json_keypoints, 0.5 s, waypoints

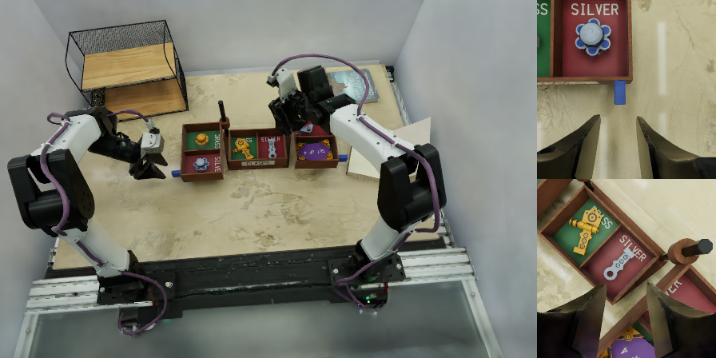R 398 -114 175, 56 51 -66, 68 -73 1, 43. L 307 235 111, -1 -77 -64, -100 0 1, 38. Camera -166 -35 902, 47 -3 -88, -8 -100 -1
{"right": {"points": [331.1, -174.7, 253.9, 376.3, -90.5, 174.7, 419.4, -137.0, 175.2]}, "left": {"points": [308.6, 327.7, 188.0, 278.2, 235.5, 111.8, 336.0, 235.3, 111.0]}}

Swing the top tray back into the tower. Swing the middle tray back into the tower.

{"right": {"points": [282.3, -336.5, 266.8, 282.8, -239.8, 189.1, 342.2, -261.7, 188.0]}, "left": {"points": [308.7, 327.9, 187.9, 278.1, 235.5, 111.9, 336.1, 235.2, 111.0]}}
